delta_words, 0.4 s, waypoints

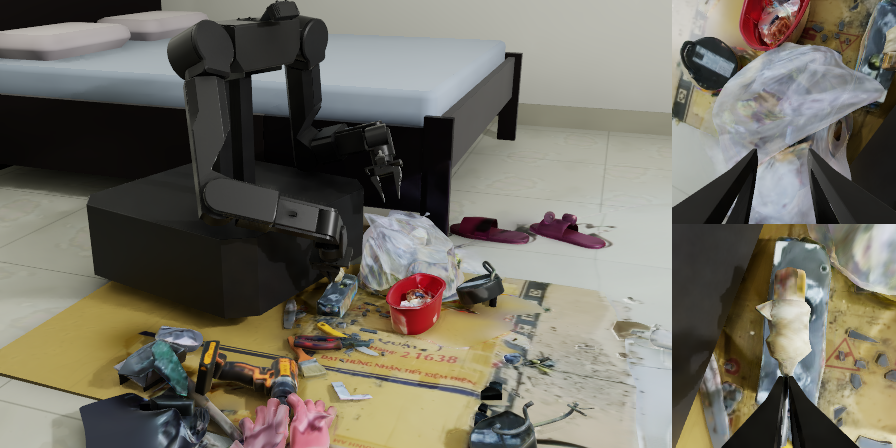R -9 807 1802, 4 91 42, 98 5 -20, 5. L 151 644 1987, 22 88 -41, -97 26 4, 39. Camera 898, 0 34 94, 100 0 0

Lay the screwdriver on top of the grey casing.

R right 4 down 20 near 2 tipnear 1 tipleft 1 close 5 L right 0 open 1
